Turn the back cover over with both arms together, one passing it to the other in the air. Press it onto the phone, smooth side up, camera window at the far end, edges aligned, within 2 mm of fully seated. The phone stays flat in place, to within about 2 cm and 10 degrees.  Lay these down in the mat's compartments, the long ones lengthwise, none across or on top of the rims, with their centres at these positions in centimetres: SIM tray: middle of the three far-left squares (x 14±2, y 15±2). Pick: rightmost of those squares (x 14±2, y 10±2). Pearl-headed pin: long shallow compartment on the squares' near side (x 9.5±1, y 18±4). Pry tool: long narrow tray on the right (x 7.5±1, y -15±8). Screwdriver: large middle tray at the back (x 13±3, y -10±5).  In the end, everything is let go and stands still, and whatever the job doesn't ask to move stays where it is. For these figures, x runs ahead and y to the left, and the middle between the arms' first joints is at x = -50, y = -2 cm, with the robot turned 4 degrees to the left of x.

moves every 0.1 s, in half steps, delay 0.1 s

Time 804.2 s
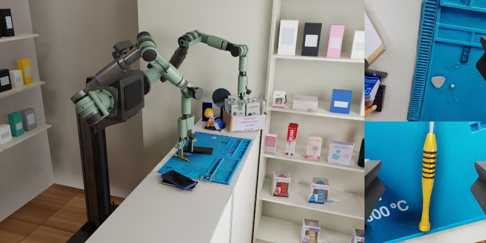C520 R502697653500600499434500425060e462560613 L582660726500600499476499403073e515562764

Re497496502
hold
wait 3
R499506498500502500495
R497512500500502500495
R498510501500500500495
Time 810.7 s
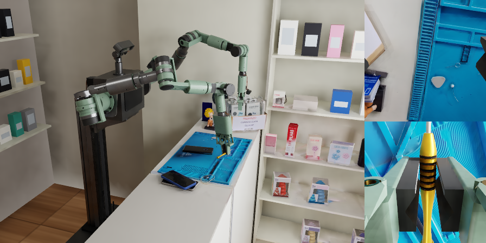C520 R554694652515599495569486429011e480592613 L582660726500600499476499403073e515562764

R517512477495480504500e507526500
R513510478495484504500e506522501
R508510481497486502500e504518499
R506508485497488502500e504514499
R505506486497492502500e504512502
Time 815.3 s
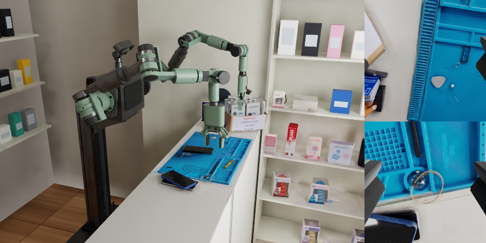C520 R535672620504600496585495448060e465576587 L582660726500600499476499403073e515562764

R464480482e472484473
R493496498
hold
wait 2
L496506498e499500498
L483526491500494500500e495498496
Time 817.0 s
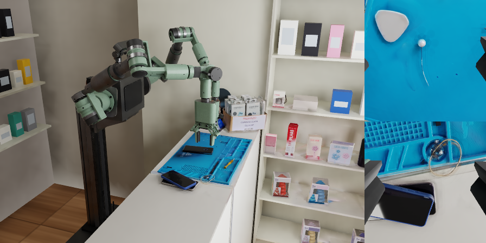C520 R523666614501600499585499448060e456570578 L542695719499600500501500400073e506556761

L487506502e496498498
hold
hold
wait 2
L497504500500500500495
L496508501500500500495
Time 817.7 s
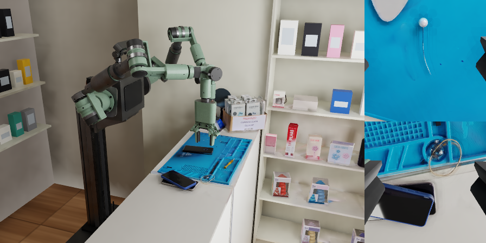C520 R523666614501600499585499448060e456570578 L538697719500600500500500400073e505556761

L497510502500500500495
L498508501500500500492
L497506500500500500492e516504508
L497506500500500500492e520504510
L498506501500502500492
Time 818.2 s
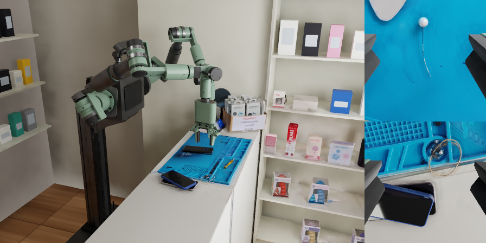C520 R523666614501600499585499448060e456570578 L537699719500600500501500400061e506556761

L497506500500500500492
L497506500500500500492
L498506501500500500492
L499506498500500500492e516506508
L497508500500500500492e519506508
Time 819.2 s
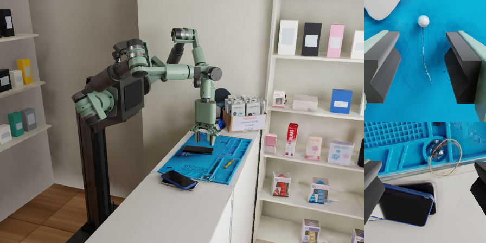C520 R523666614501600499585499448060e456570578 L537703719499600500501500400031e510559762

L501508502500500500492
L500506500500500500492e514504509
L500504500500500500492e516504511
L501502502500502500492
L500502500500502500492
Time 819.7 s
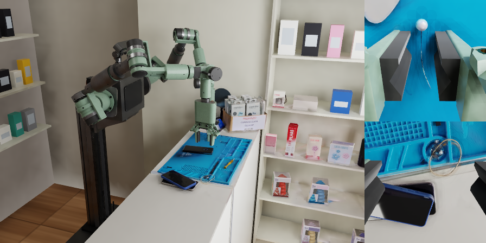C520 R523666614501600499585499448060e456570578 L537704719500600500501500400017e512560762

L500500500500500500493
L498498501500500500495
L498496501500500500495
L500498500500500500495
hold
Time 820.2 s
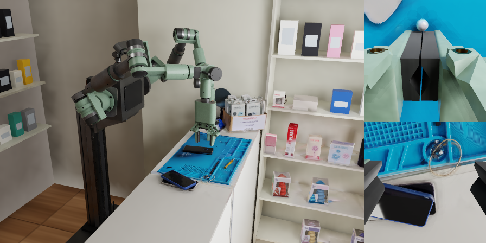C520 R523666614501600499585499448060e456570578 L537704719500600500501500400001e512560763

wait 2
L500490500
L500480500
L500474500
L500472500
L500472500
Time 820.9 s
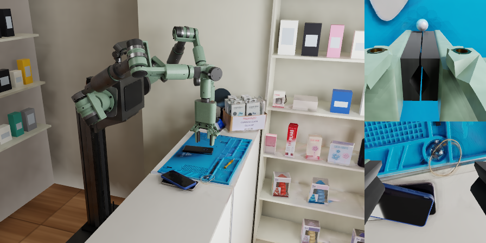C520 R523666614501600499585499448060e456570578 L537700720500600500501500400001e511557765

L500472500
L500484500
L500496500
Le509502506
Le509502506
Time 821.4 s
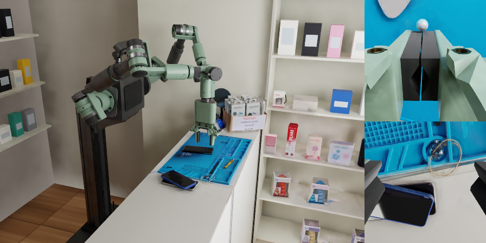C520 R523666614501600499585499448060e456570578 L537696720500600500501500400001e511555767

hold
hold
hold
L508502497500494500500e504504499
L524504489500478500500e511514492
L547506482501460502500e518526484
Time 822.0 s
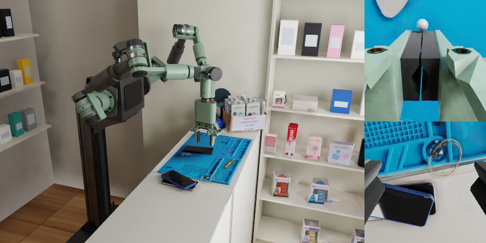C520 R523666614501600499585499448060e456570578 L537696719500600500502500400001e512555767

L567508479501446502500e523538477
L580510477501436502500e528548474
L589510475500430500500e529554473
L590512479500428500500e529558473
L584510484501434502500e527560472
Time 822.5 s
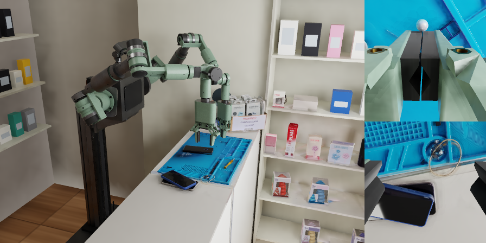C520 R523666614501600499585499448060e456570578 L559697712499600500560500420001e518567761

L573508487500442500500e523556477
L560506490500450500500e518548481
L544504492500464500500e514538485
L523504497502480499500e508524491
L508504501502494499500e503508498
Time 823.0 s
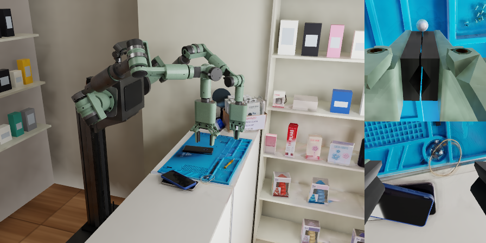C520 R523666614501600499585499448060e456570578 L575698709500600499589500454001e523579756

hold
hold
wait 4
L503508500
L503516500
L501518502
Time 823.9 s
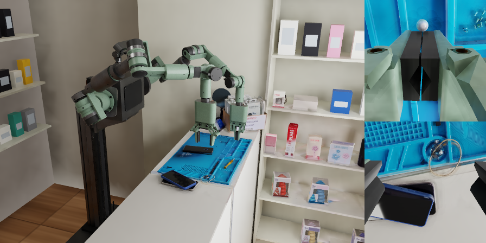C520 R523666614501600499585499448060e456570578 L576700709500600500590500457001e524581755

L501520504
L500512503e514504512
L498506501e515504514
L500506500
L500506500
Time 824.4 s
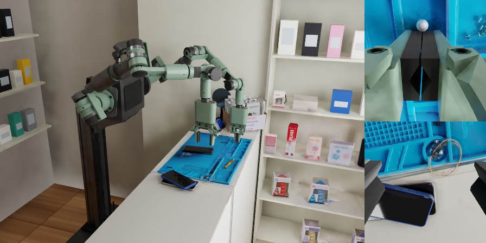C520 R523666614501600499585499448060e456570578 L577703710500600500590500457001e526582756

hold
L500500500500500500507
L500502500500500500507
L500502500500500500506
L500500500500500500505
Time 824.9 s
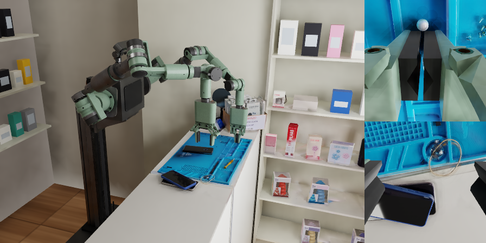C520 R523666614501600499585499448060e456570578 L577704710500600500590500457003e526583756

L500500500500500500505
L500500500500500500505
L500488500
L500478500
L500474500500500500540e506488515
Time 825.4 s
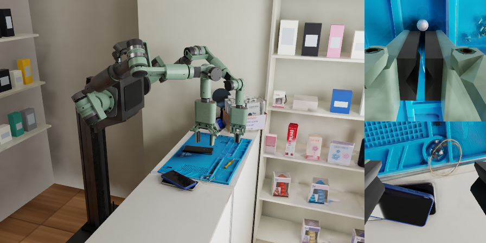C520 R523666614501600499585499448060e456570578 L577703710500600500590500457004e526582757

L500474500500500500540e508488517
L503474500500500500540
L502474499500500500527
L500484500500500500515
L500494500500500500507
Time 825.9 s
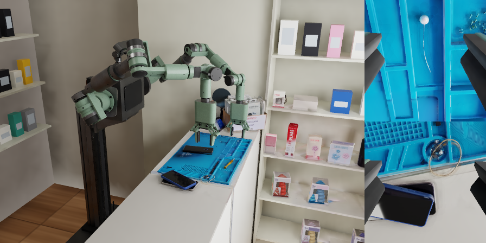C520 R523666614501600499585499448060e456570578 L577696710500600500590500457056e527579759

hold
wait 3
Le501500502
L498502504500506500500e502498503
L495502506501512502500e502496506
L493502508501518502500e502496506
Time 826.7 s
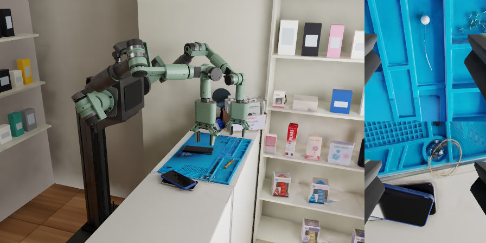C520 R523666614501600499585499448060e456570578 L576696710500600501589500454060e527579760

L493504510501524502500e503492508
L490504513501528502500e503492510
L490504513501532502500e504490512
L485506514501538502500e505490514
L484506515501542502500e504486515
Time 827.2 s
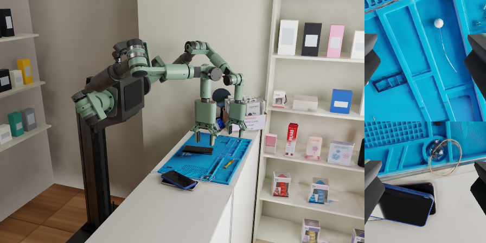C520 R523666614501600499585499448060e456570578 L573697713498600502573503431060e528577762

L484504515501544502500e505486516
L482504516501548502500e505486519
L479504516500552503500e505486519
L478502514500556503500e505486519
L478502514500558503500e505486519
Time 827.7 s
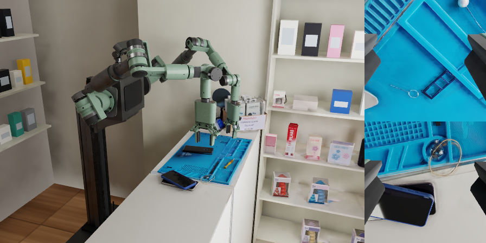C520 R523666614501600499585499448060e456570578 L569698717497600503538504407060e529574766

L475502514500558503500e505486519
L474502512498560501500e504486522
L474500512498562501500e504486522
L473500511498562501500e504486522
L473500508498562501500e505488519
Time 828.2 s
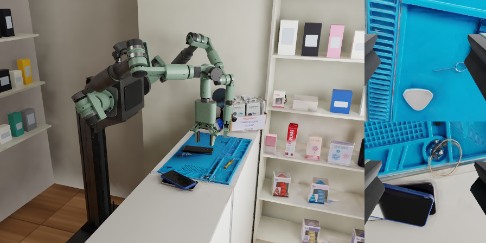C520 R523666614501600499585499448060e456570578 L561699722497600504473504404060e530570772

L474498509498562501500e503488520
L473496508497560502500e503488520
L474496505497558502500e503488520
L475496504497558500500e505490519
L476496505497556500500e503490520
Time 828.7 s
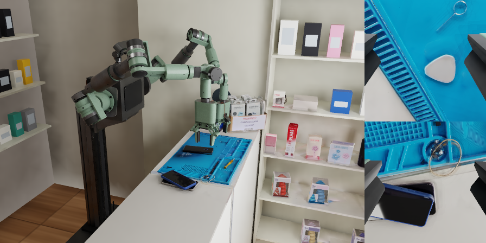C520 R523666614501600499585499448060e456570578 L553699724498600503423501436060e531567777

L476496505497552500500e503490518
L478496501497548500500e502492516
L480494500497544500500e501492514
L481496502497540500500e500492513
L486496501497536500500e501494512
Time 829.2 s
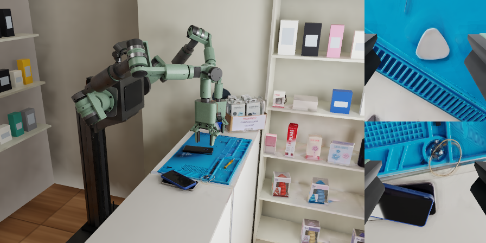C520 R523666614501600499585499448060e456570578 L547698725499600502402499479060e532564782

L488496501499528498500e503496510
L490496500499522498500e500496507
L492498499498516501500e499498506
L497498500498508501500e501498504
L498500501e501500502
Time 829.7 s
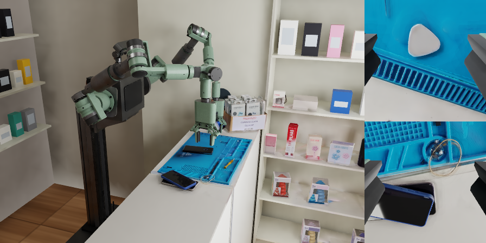C520 R523666614501600499585499448060e456570578 L545697725500600500400500501060e532563784

hold
hold
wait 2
L500508500500500500495
L500518503500500500495
L500518503502500499495
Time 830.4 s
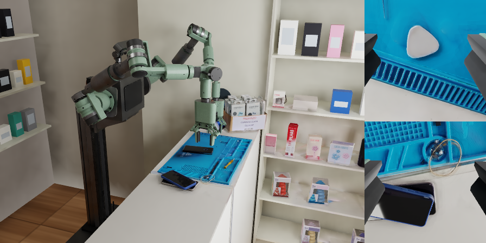C520 R523666614501600499585499448060e456570578 L545697725499600499400499502060e532563784

L501516502502500499492
L500514500500500500492
L500514500500500500492
L501516502500500500493
L501518502500500500494
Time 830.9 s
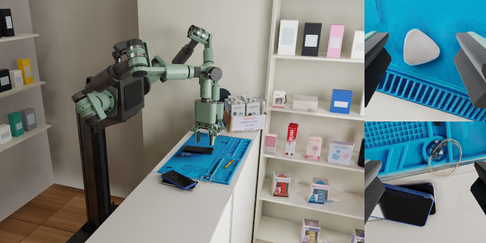C520 R523666614501600499585499448060e456570578 L544701725500600500400500502047e532565782

L500514500
L498510501
L498510501
L500508500
L500506500
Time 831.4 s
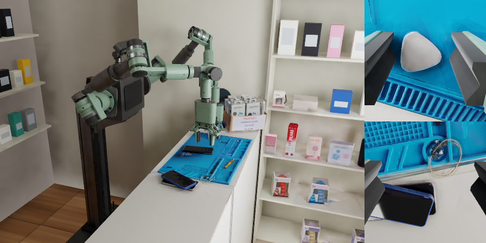C520 R523666614501600499585499448060e456570578 L544705725500600500400500502041e533567781

L500504500
L500502500500502500495
L500502500500502500495
L500502500500502500492
L500500500500500500492
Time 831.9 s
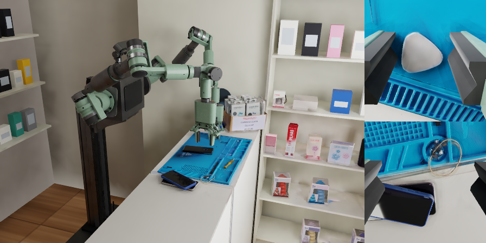C520 R523666614501600499585499448060e456570578 L545705725500600500400500501037e533567781

L500498500500500500492
L501498502500500500492
L498496501500500500492
L498498501500500500492
L500500500500500500495
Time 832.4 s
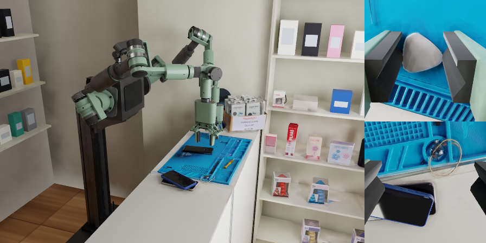C520 R523666614501600499585499448060e456570578 L544705725500600499400500502030e533567781

L500502500500500500506
L500490500
L500480500
L500476500
L500472500
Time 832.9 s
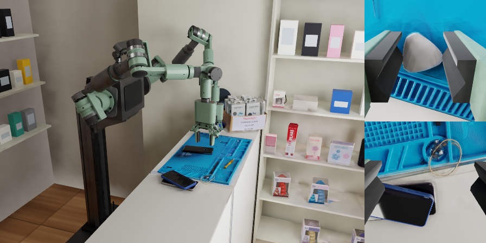C520 R523666614501600499585499448060e456570578 L545703726500600500400500502030e533566782

L500472500
L500472500
L500484500
L502496499
hold
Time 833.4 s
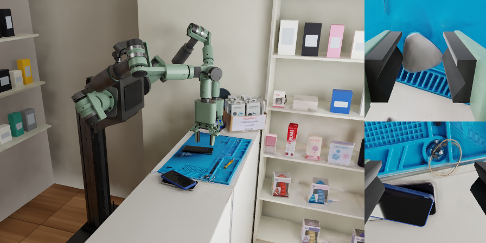C520 R523666614501600499585499448060e456570578 L545696726500600500400500502030e531563784

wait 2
L502500496e502502499
L512500483e503510490
L526500465499498498500e505518481
L538500454498496497500e507526472
L546502445498498497500e509532466
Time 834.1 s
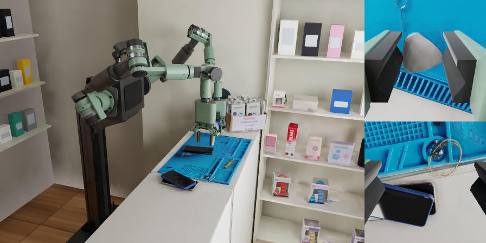C520 R523666614501600499585499448060e456570578 L549696720501600499400501500030e532566782

L552502436498498497500e509542458
L556502432498496497500e509548456
L557504429498494497500e509554453
L555506433498494497500e508560451
L551508438498496497500e505560454
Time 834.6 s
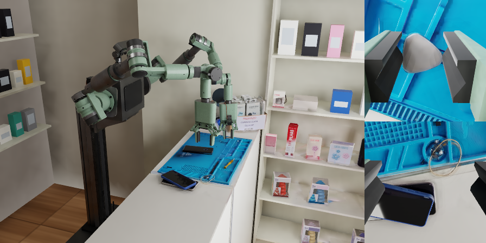C520 R523666614501600499585499448060e456570578 L564695702505600496400505497030e534578771

L546508442498494497500e503562455
L541510449497494500500e500562457
L536508455497496500500e498560461
L529508463497496500500e497556467
L527510472497496500500e498550474
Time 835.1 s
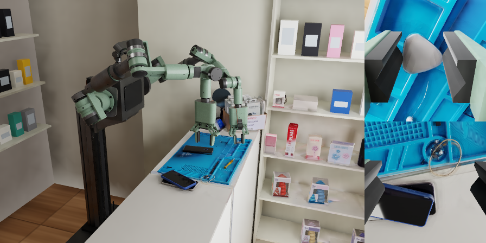C520 R523666614501600499585499448060e456570578 L577697688507600493401506492030e535593760

L517508477497496500500e496540478
L509508486e495530484
L505504494e497520490
L502502499e499510496
hold
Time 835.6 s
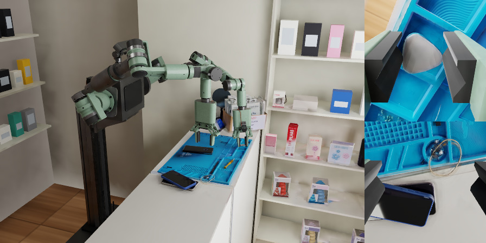C520 R523666614501600499585499448060e456570578 L580698683507599492401506490030e534601755

hold
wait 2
L500508500
L499516498500498500500
L497516500
L498512501
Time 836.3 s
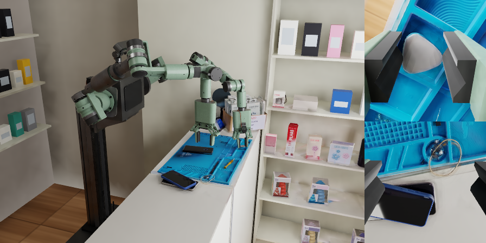C520 R523666614501600499585499448060e456570578 L580700683507599492401506489030e534602755

L500508500
L500504500
L500502500
L502502499500500500514
L502502499500500500508
